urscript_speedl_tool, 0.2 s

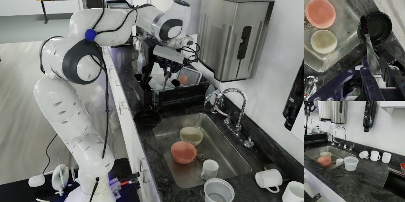R 80 461 983, -10 97 21, -90 -18 39, 20. Camera 841, 0 53 85, 100 0 0

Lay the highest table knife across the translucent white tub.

speedl(in_tool([0.102, -0.096, 0.022, 0.18, 0.43, -0.17]), a=5)
rq_move(254)
